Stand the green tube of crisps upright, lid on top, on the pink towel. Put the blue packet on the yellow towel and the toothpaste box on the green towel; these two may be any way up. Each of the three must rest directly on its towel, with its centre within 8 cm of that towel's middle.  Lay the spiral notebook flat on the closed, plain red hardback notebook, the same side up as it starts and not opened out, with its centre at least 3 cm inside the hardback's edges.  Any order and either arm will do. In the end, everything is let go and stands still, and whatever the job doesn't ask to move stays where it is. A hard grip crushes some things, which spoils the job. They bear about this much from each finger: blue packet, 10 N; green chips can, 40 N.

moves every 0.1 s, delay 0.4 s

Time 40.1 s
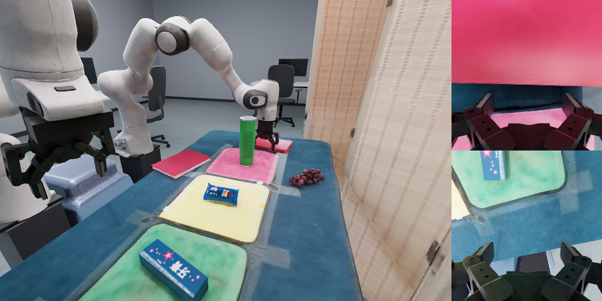C522 R432549332484598512441500419084e345436374 L549600496497600503590504456085e453472476

L519507534497505499500
L519507533497505499500
L519507532497505499500
L520508532497505499500
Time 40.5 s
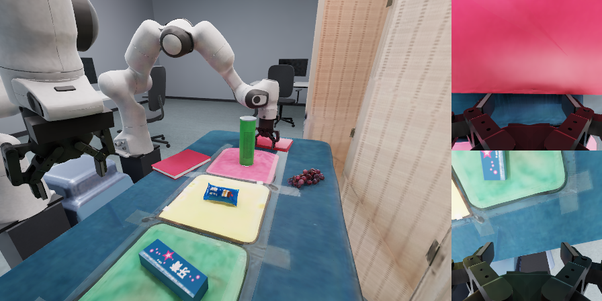C522 R432549332484598512441500419084e345436374 L552600505498600503589503454085e456474479

L519508528497505499500
L518508525497505499500
L516508519498504499500
L514507515498504499500
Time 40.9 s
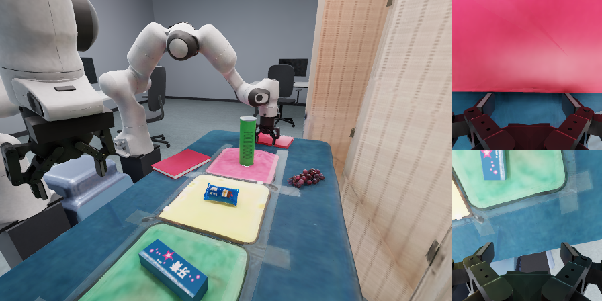C522 R432549332484598512441500419084e345436374 L555600516498600502587502451085e458477484

L512507508498503499500
L509507503498503499500
L506503497498503499500
L502499493498502499500
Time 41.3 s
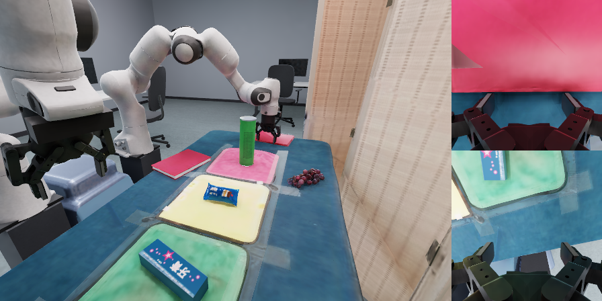C522 R432549332484598512441500419084e345436374 L558601525498600502586502449085e461479489

L500486490495503495500
L499473487492504492500
L498456493485505484500
L496444499480506478500
